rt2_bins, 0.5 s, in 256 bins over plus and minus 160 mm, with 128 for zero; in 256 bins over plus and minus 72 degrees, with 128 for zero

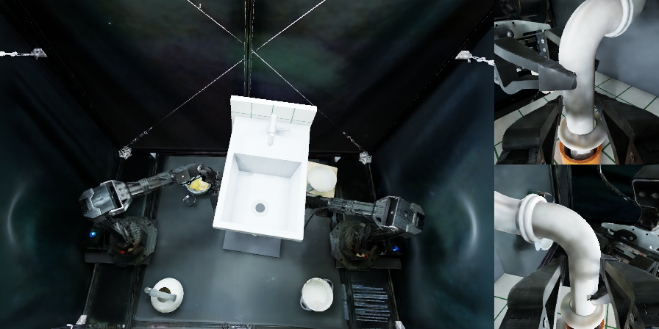R 141 -13 217, 13 95 -28, 1 28 96, 33. L 177 -13 221, -8 -79 -61, 10 60 -79, 31. Camera -219 2 1236, 44 -1 -90, 2 -100 2

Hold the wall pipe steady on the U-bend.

0 128 129 129 129 128 128 255 129 128 128 129 128 128 26
